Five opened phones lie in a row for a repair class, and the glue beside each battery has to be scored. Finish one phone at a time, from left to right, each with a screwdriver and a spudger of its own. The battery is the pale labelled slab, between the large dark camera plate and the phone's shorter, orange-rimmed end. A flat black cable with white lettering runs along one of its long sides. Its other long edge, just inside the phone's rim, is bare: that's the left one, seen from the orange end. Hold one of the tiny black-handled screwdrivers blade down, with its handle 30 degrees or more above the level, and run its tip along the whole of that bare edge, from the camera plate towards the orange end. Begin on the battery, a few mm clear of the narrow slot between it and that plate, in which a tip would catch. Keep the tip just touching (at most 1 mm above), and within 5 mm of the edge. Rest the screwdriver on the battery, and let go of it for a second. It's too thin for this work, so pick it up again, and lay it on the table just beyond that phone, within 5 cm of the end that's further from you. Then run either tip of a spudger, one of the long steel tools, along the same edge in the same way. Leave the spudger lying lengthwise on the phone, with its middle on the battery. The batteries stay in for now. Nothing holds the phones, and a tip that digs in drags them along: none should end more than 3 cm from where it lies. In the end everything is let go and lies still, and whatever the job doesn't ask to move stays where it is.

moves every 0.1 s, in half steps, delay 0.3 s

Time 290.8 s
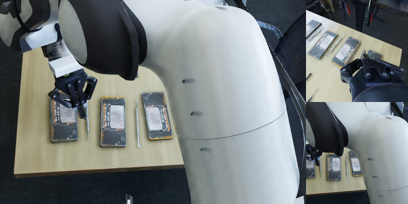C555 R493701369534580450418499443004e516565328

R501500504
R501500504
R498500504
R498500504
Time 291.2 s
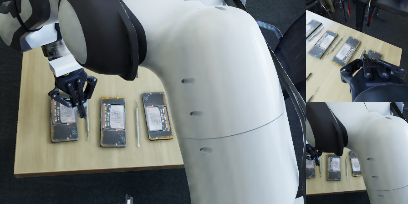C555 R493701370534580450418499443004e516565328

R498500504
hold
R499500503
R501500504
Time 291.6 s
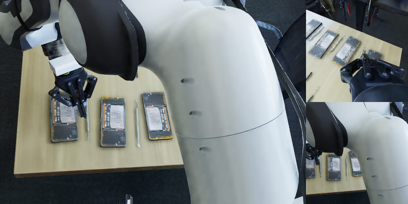C555 R493701370534580450418499443004e516566328

R501500504
R499500506
R498500504
R498500504
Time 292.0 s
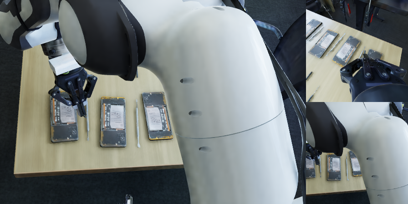C555 R493701371534580450418499443004e516566328

hold
R499500503
R501500504
R501500504
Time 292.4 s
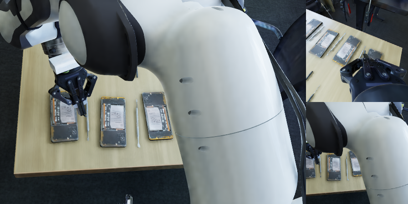C555 R493701371534580450418499443004e516566328

R499500506
R498500504
R498500504
hold
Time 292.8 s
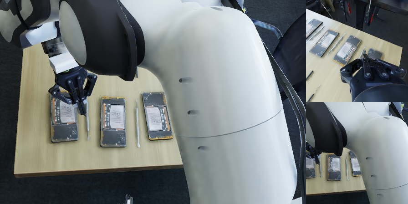C555 R493701372534580450418499443004e516567328

hold
hold
hold
R501502502
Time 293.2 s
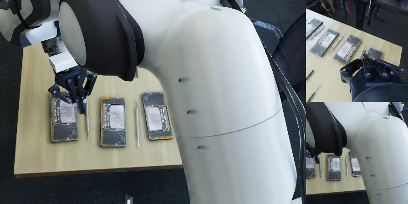C555 R493701372534580450418499443004e516567329

R499502503
hold
R499500503
R501500504
R501500504
R499500506
R498500504
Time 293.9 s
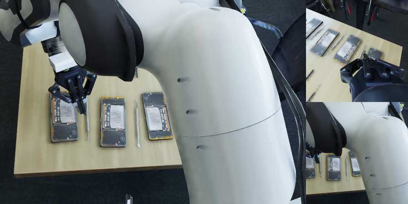C555 R493702373534580450418499443004e516568329

R498500504
R499500503
R499500503
R501500504
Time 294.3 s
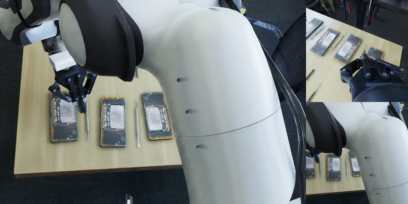C555 R493701374534580450418499443004e516568329

R501500504
R501502504
R498502504
R498502504
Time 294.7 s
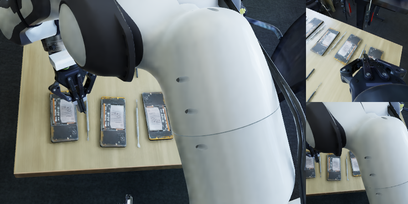C555 R493701374534580450418499443004e516568329

R498500504
R498500504
R499500506
R501500504
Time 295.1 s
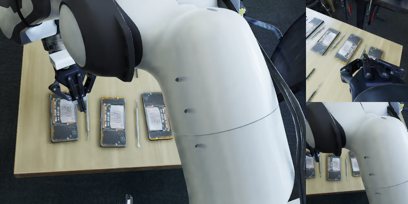C555 R493702375534580450418499443004e516569329

R501500504
hold
R499500503
R498500504
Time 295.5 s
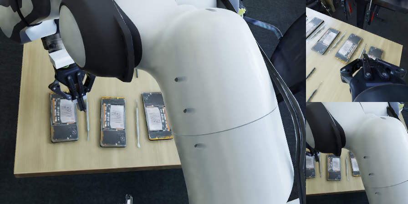C555 R493702375534580450418499443004e516569330

R498500504
R499500506
R499500506
R501500504
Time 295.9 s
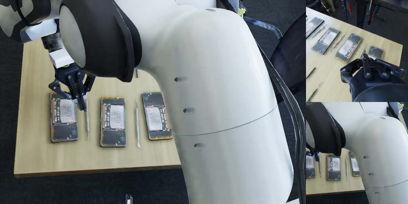C555 R493701376534580450418499443004e516570330

R499502503
R499502503
R498500504
R499500506
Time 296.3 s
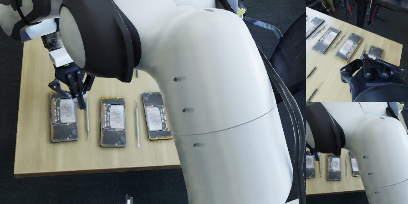C555 R492701376534580450418499443004e516570330

R499500506
R499500506
R501500504
R499500503
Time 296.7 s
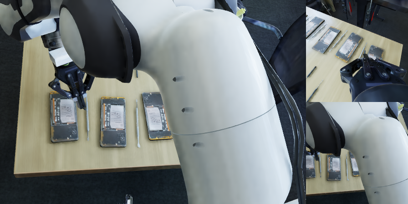C555 R492701377534580450418499443004e516571330

R499500503
R499500503
R499500506
R499500506
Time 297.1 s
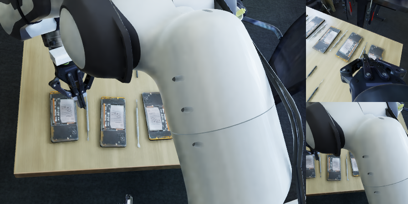C555 R492701377534580450418499443004e516571330

R499502506
R499502503
R499502503
R499500503
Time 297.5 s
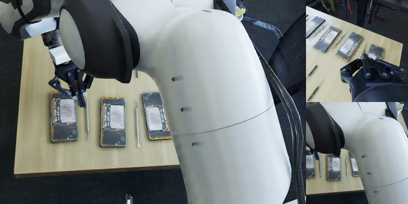C555 R492701378534580450418499443004e516571330

R499500506
R499500506
R501500504
R499500503
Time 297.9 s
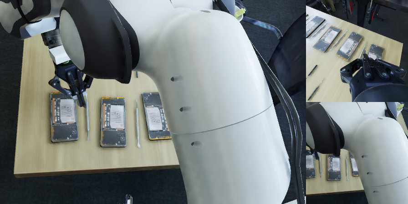C555 R492702378534580450418499443004e516572331

R499500503
R499500503
hold
hold
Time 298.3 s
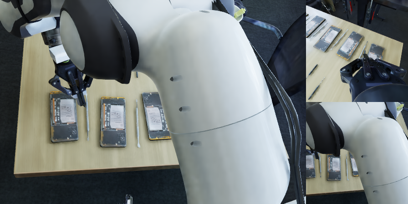C555 R492702379534580450418499443004e516572331

hold
hold
R497490499504500502496
R494478499505500504496
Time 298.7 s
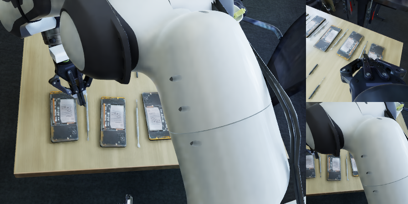C555 R492702379534580451418499443004e516572331

R489478495519500514496
R483480492532500522496
R479486480542500530496
R479488466545500532496
R481492453547502534496
R482496447548502535496
R483502446548504535496
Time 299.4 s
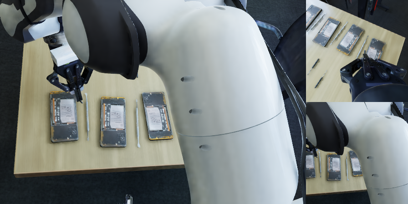C555 R489702383526589463418500442004e517565328

R483506446547506534496
R486508450534508526496
R485508452524508518496
R488500465513506513496
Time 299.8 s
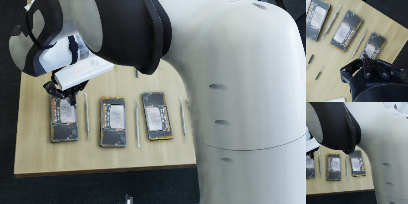C555 R485706381510599486420500440004e520555323

R492492477508506509496
R495488482506506506496
R496488483503508505496
R496490483503508505496
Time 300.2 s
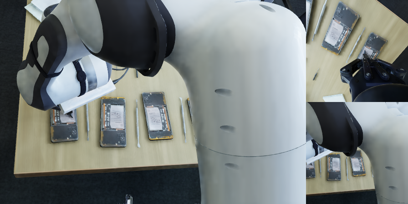C555 R483709377502600497420500440004e520552321

R496490483503508505496
R496492483503506505496
R496492483503506505496
R496494483503506505496
R496494483503506505496
R496496483503506505496
R496496483503506505496
R496498483503506505496
R496498483503506505496
R496498483503506505496
R496498483503506505496
R496498483503506505496
R498498482502506503496
R498498482502506503496
R498498482502506503496
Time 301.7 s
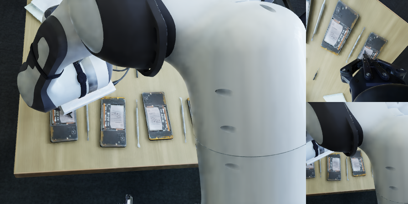C555 R483709377501600498419500441004e520552321

R498498482502506503496
R498498482501506502496
R498498482501506502516
R498498482501506502516
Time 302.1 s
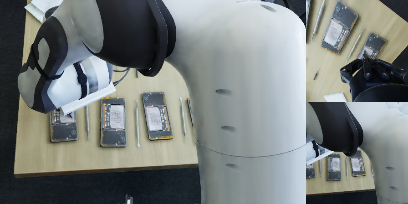C555 R483709377501600499419500441004e520552321

R499498484501504502515
R498498487501504502505
R501498490
R503498493
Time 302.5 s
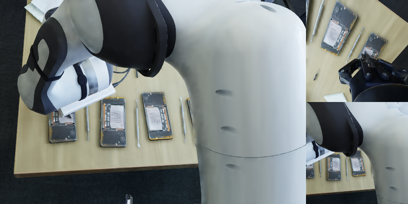C555 R482710376501600499419500442018e519552321

R502498496
R503496498
R502496499
hold
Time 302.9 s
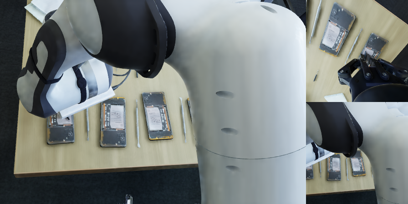C555 R482710375500600499418500443020e519552320

hold
R499498503
R499498503
R499498503
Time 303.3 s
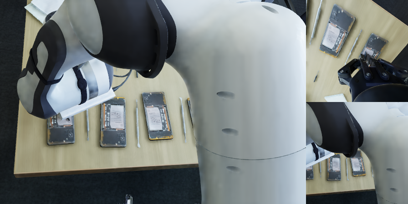C555 R482709374500600499418500443020e519552320

R499498503
R499498503
R499498503
R499498503
R499498503
R499498503
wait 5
R500502500
hold
R500504500
R500506500
R500506500
R500508500
R500508500
R500510500
R500510500
R500512500
R500512500
R500514500
R500514500
R500516500
R500518500
R500518500
R500518500
R500518500
R498518501
R498520501
R500500500
hold
hold
hold
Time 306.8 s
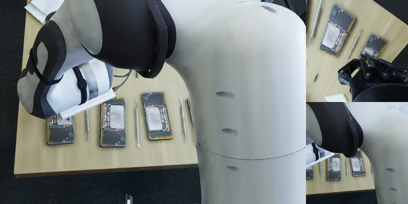C555 R482710375500600499418500443020e519552320

R500500500500500500480
R500500500500500500480
R500500500500500500483
R499500498500500500494
hold
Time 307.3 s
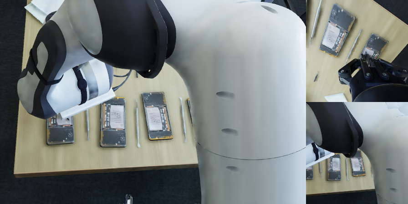C555 R482710375500600500418500443012e519552320

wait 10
R501486504
R499472510
R496460529500476500496
R493446550500454500496
R492448560499430498496
R496454563497416499496
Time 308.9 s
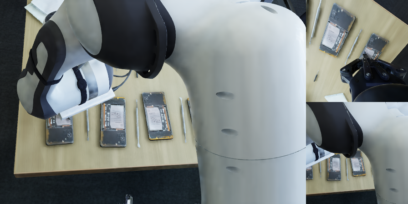C555 R482709375500600500418500443004e519551320

R498468562497408499496
R498478562496404498496
R496490563496402498496
R492500563497400499496
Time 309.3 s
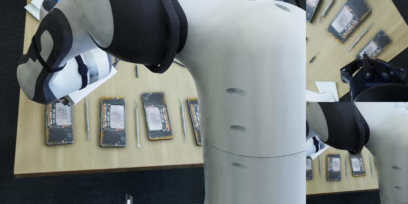C555 R480704382500600501440501420004e522551321

R489516570497406499496
R488528575497412499496
R489538567497438499496
R491544554497464499496
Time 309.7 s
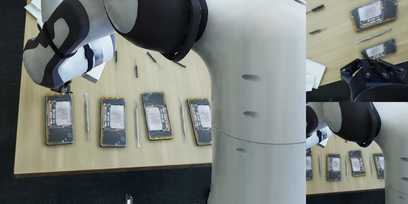C555 R480702390500600501484501401004e527553326

R494534538497480499496
R494520528497488499496
R497504521499492498496
R499496520499494498496
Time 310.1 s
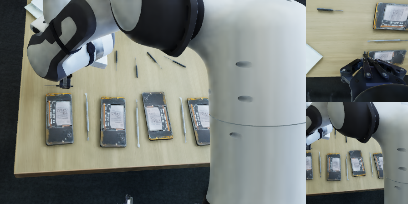C555 R479708396500600500513500401004e529560331

R501492519499494498496
R501492516499494498496
R501494516499494498496
R502494513499494498496
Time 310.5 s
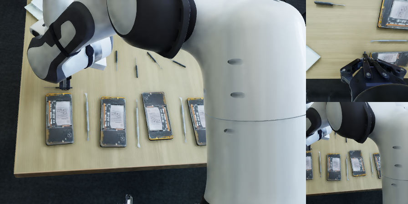C555 R478711397500600500514500401004e529563333

R502496513499494498496
R503496515499494498496
R501496516499494498496
R501494516500494500496
R501496516500494500496
R503498515499494498496
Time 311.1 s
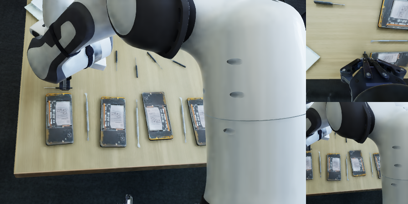C555 R478711397500600500514500401004e528564333

R503498515499494498496
R502498513
R502498511
R502498511
R503498508
R502498506
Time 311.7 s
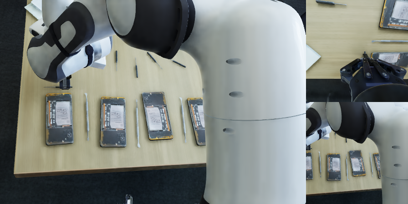C555 R478711398500600500516500401004e529564333

hold
hold
hold
hold
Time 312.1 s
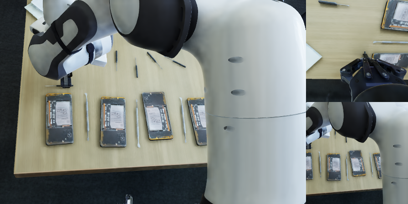C555 R478711400500600500517500401004e529565334

hold
hold
R502498499500500500514
R502498499500500500512
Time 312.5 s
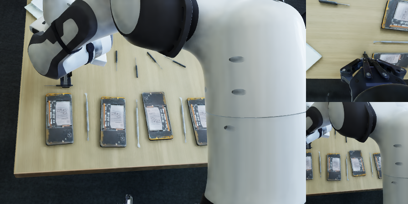C555 R478711400500600499517499401004e530565334

R502498499500500500511
hold
hold
hold
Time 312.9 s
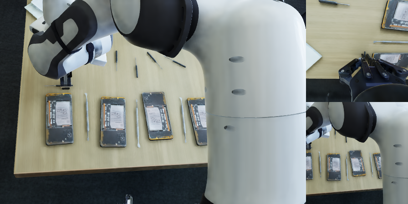C555 R478711400500600499517499401016e530565334

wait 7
R504480495
R506462491
R519444475501526490510
R532430457501552480510
R538436448499580469508
